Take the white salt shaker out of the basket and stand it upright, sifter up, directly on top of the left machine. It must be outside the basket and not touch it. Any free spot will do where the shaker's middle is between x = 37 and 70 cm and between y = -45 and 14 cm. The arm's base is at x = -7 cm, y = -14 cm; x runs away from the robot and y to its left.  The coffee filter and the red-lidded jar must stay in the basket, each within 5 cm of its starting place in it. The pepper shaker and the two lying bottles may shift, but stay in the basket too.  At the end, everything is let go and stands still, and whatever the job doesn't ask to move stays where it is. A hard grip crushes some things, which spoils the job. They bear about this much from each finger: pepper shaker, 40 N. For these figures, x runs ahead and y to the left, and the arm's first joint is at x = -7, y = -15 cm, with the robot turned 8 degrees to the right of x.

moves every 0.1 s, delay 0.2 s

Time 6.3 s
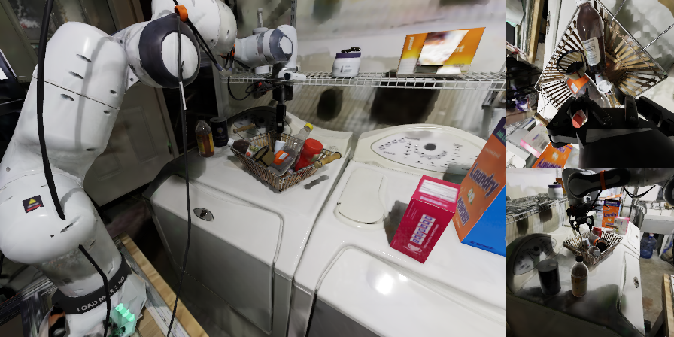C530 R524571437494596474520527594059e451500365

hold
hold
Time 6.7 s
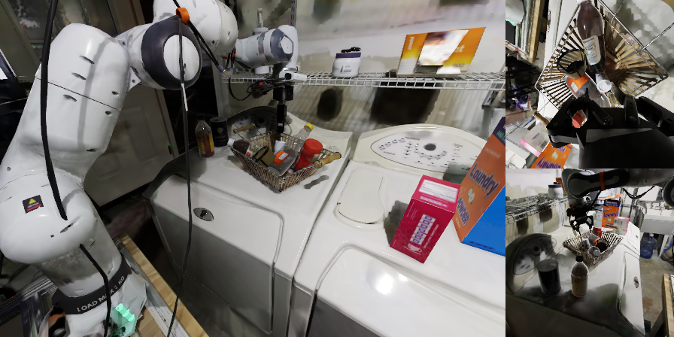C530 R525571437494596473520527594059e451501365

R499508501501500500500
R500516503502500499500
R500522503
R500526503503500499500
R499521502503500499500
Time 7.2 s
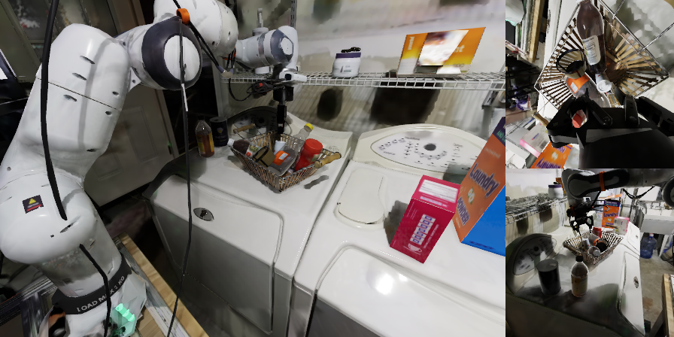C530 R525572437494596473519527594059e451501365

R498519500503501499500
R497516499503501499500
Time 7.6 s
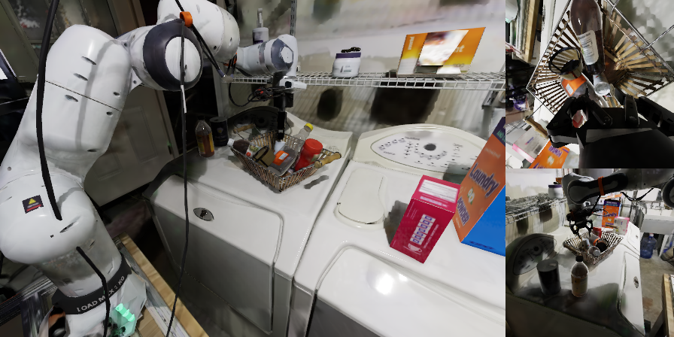C530 R525578437494596474519527594059e451502365

R495511498
R495510498
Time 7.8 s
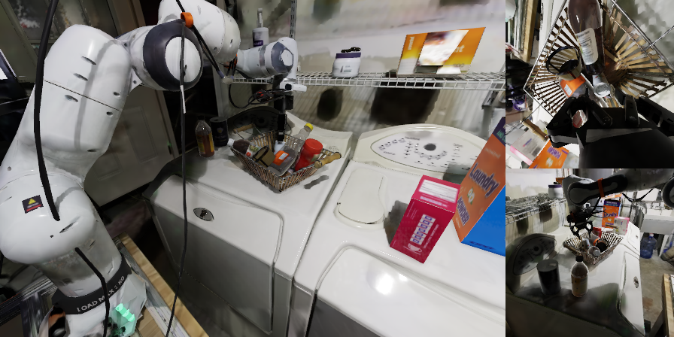C530 R525580437494596474519527595059e452502365

R495509498
R494508497
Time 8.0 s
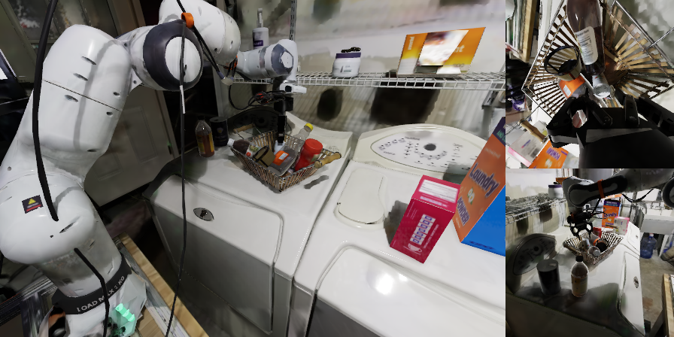C530 R525581437494596474519527595059e452502365

R495506497
R494505497
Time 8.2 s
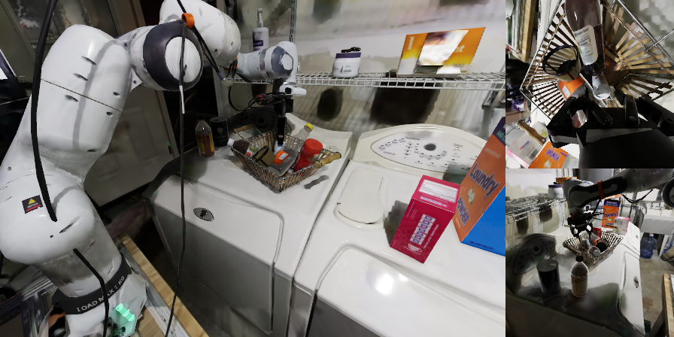C530 R525583437494596474518527595059e452502365

R495503498502501499460
R495501498502501499460
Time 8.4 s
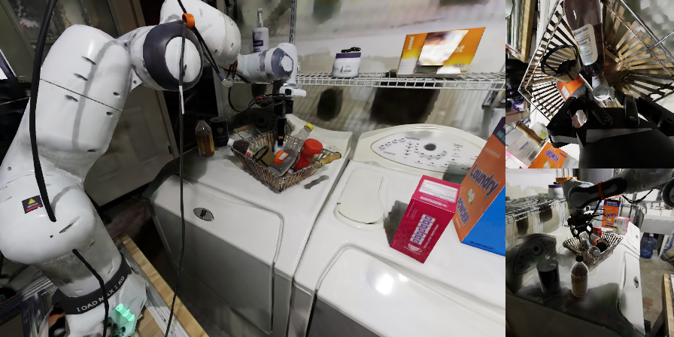C530 R525584437494596474518527595059e452502365

R495500498503501499460
R495500498503501499460
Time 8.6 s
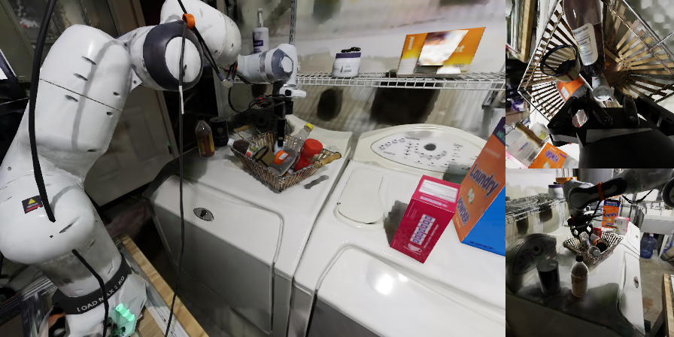C530 R525584437494596474518527595051e452502365

R495500499503501499460
R495500499502502499460
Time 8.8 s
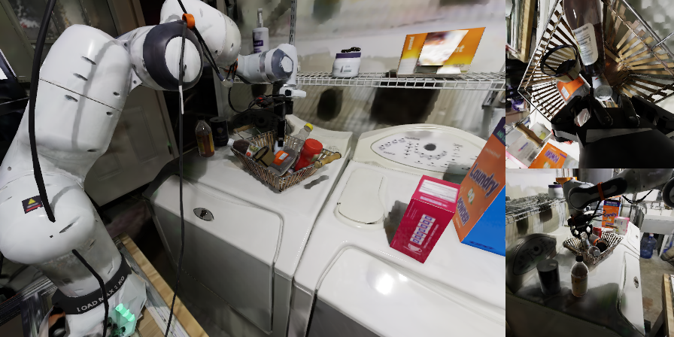C530 R525584437494596474518527595041e451501365

R495501498502502500460
R495503498
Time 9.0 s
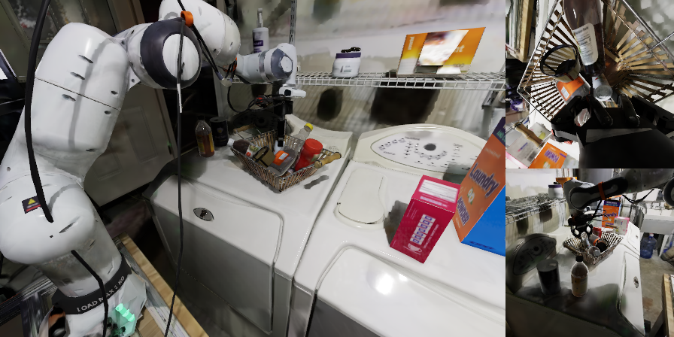C530 R525584437495597475518526595041e451500364

R495504498
R495504498
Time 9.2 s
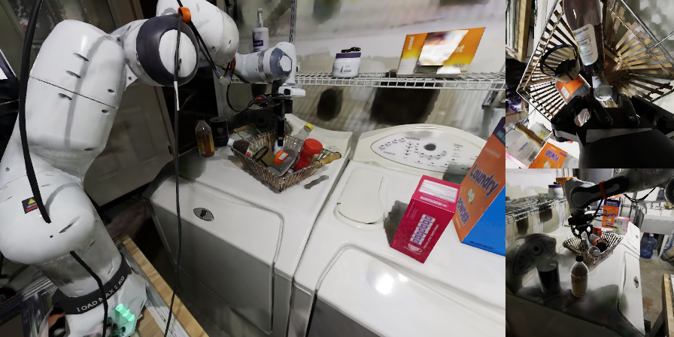C530 R525583437496597476519524595041e450499364

R495503499
R496503500
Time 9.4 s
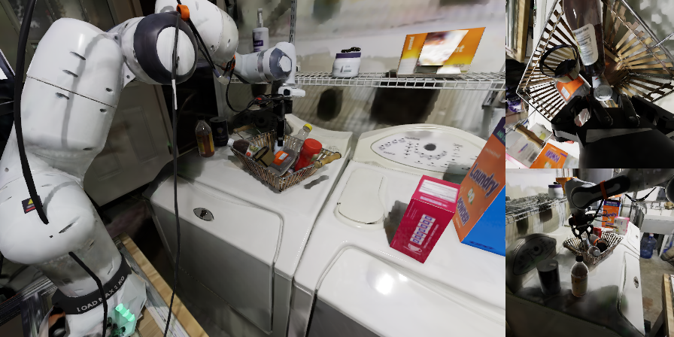C530 R525583436496597477520524595041e450498363

R496502501
R496501501
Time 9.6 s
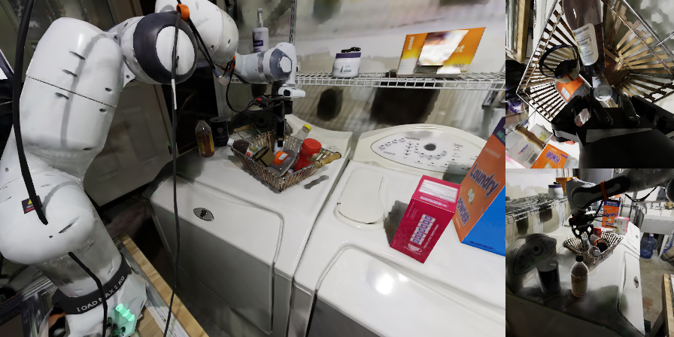C530 R525584436496597477520524595041e450498363

R496501501
R497501501
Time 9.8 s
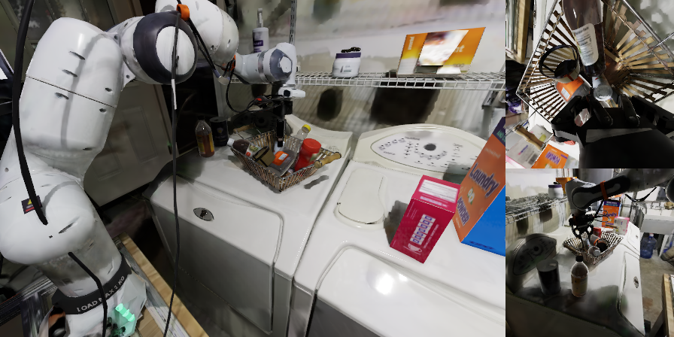C530 R525584436496597477520524595041e450498363

R497501501
R497501501
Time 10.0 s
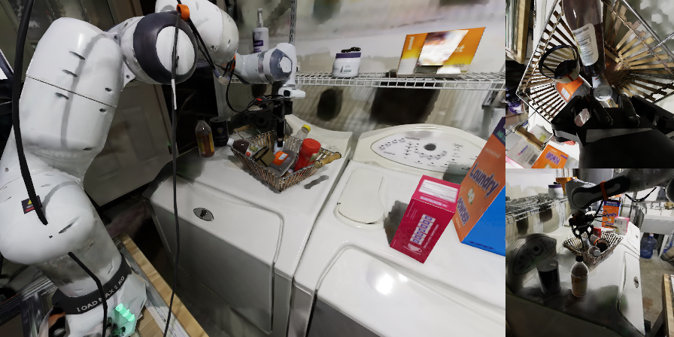C530 R525584436495597477520524595041e450498363

R497500501
R498500501
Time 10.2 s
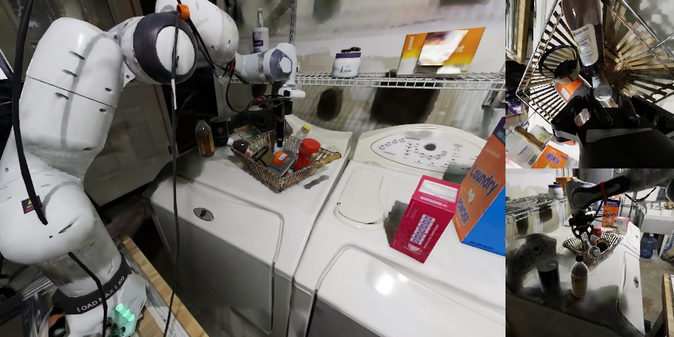C530 R525584436495597477520524595041e450498363

R498500501
R498500501
R498500500
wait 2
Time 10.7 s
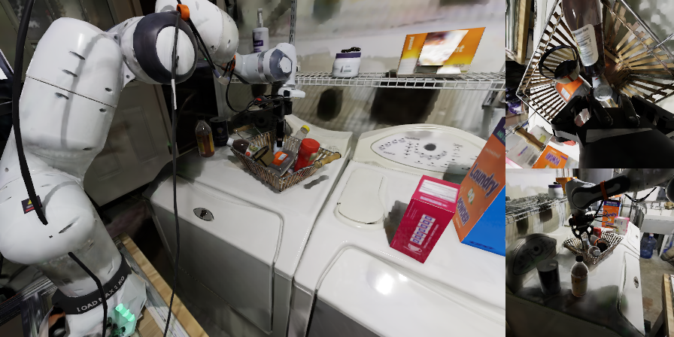C530 R524584436495597477520524595041e450498363

hold
R502500500
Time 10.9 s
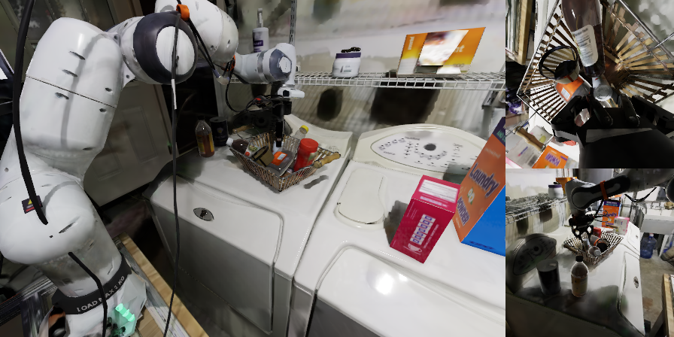C530 R524584436494597476520524595041e450498363

R502500500
R504495501
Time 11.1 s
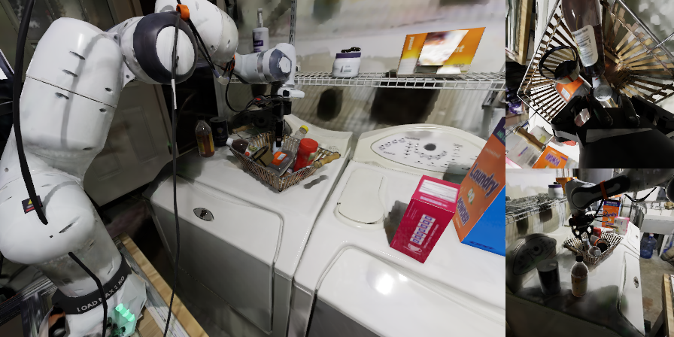C530 R523584436494597476520524595041e450498363

R506489503
R508480505
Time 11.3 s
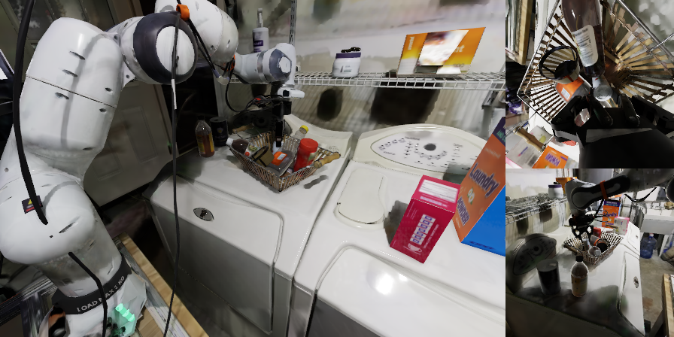C530 R523584436494597476520524595041e450498363

R510472507
R512464510503499496490
